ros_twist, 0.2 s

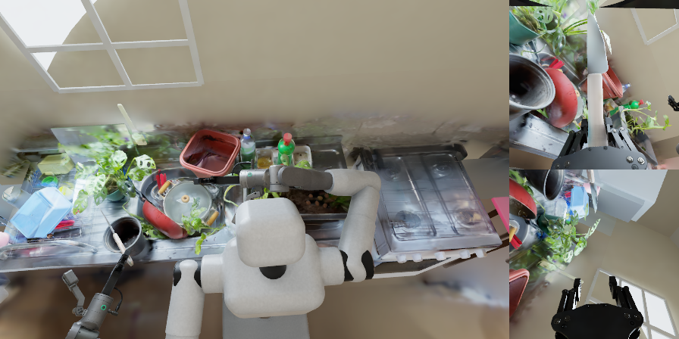R 284 201 413, 14 96 -25, -37 28 89, 46. L 110 478 250, 95 -25 -19, 3 -54 84, 27. Camera -160 48 1242, 50 -2 -87, -6 -100 -1

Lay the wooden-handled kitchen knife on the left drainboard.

right_twist: {linear: {x: 0.000, y: -0.130, z: 0.017}, angular: {x: -0.09, y: 0.20, z: 0.06}}
right_gripper: {position: 0.046}
left_twist: {linear: {x: -0.079, y: 0.208, z: -0.143}, angular: {x: 0.61, y: 0.65, z: 0.25}}
left_gripper: {position: 0.000}
